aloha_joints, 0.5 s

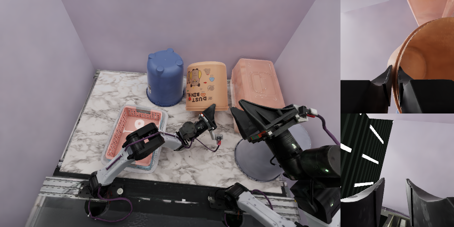R joints 39 39 86 -30 4 88, 124 -172 584, 78 55 28, 23 16 -96, 38. L joints -57 141 85 73 -7 107, 392 -203 200, 61 -74 28, 38 -4 -93, 11. Camera -137 -14 939, 54 3 -84, 8 -100 2
[-0.998, 2.461, 1.482, 1.266, -0.116, 1.868, 0.12, 0.682, 0.689, 1.500, -0.515, 0.068, 1.540, 0.42]

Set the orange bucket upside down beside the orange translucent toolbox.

[-1.049, 2.470, 1.392, 1.187, -0.160, 1.697, 0.13, 0.682, 0.689, 1.500, -0.515, 0.068, 1.540, 0.42]
